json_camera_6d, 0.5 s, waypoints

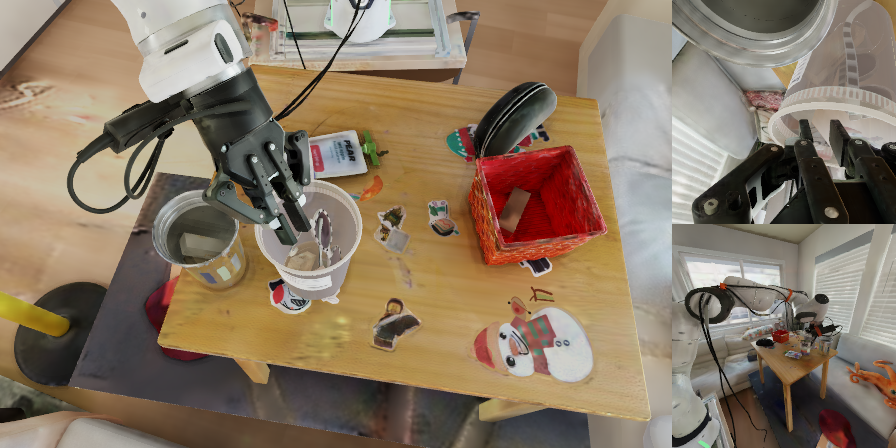R -48 4 468, 39 82 41, 59 -57 57, 22. Camera 557, -1 -46 -89
{"arm": {"position": [-0.048, 0.004, 0.468], "rotation": [-0.707, -0.020, 0.707, 0.590, -0.568, 0.574], "gripper": 0.022}}

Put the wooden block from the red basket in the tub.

{"arm": {"position": [-0.004, -0.038, 0.450], "rotation": [-0.597, -0.226, 0.770, 0.753, -0.489, 0.440], "gripper": 0.021}}
